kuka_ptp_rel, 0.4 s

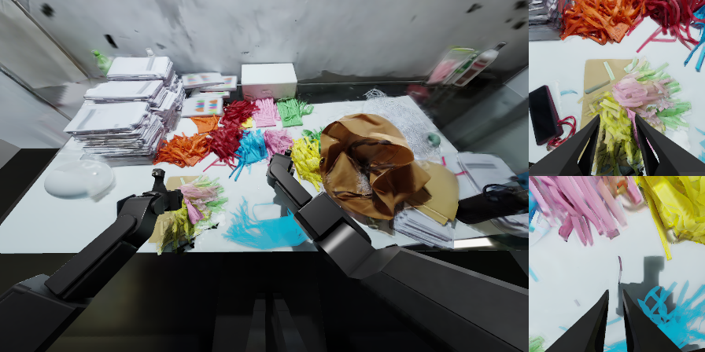R joints -22 -6 37 -68 -11 -59 79, 530 -40 51, 14 -5 -99, -38 -92 0, 19. L joints -14 -44 -17 109 35 32 -50, 424 372 113, 52 14 -85, 10 -99 -10, 54. Torso joints 23. Base. Camera 218 27 641, 49 0 -87, 0 -100 0

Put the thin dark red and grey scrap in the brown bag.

R: PTP_REL {A1 -2.09, A2 2.16, A3 3.99, A4 0.45, A5 -5.34, A6 -4.02, A7 -0.80}
R: GRIP(20.3)
L: PTP_REL {A1 3.18, A2 -12.27, A3 -2.00, A4 -8.61, A5 6.64, A6 -24.48, A7 3.29}
L: GRIP(54.5)
